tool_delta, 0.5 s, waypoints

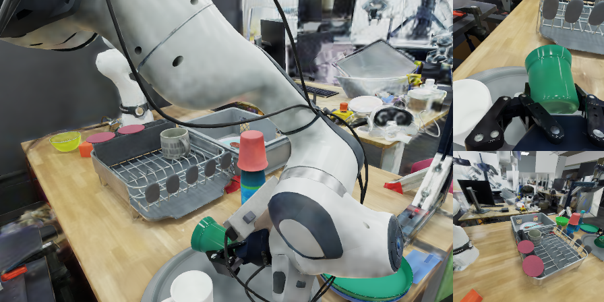R -37 437 479, -67 48 56, 62 -5 79, 61. Camera 515, -2 42 91, 100 6 0

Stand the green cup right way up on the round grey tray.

R469507509496505509460
